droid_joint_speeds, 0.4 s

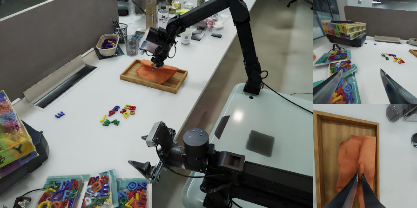R joints 18 113 83 -38 20 8, 448 -220 64, 42 -23 -88, 4 -96 27, 10. L joints 5 4 0 -6 -2 -2, 242 315 132, 98 7 -20, 8 -100 5, 88. Camera 5 694 688, 33 -68 -65, -90 -43 0

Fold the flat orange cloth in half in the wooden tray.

[0.00, 0.00, 0.00, 0.00, 0.00, 0.00, 1.00, 0.00, 0.00, 0.00, 0.00, 0.00, 0.00, 0.00]
